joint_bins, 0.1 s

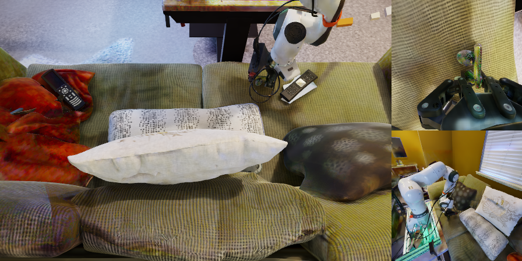R joints 14 70 12 -130 37 193 -89, 267 130 35, -18 1 -98, -94 29 18, 31. Camera 982 -187 982, -45 0 -89, 0 100 0

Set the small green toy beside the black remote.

128 130 128 130 128 128 128 1
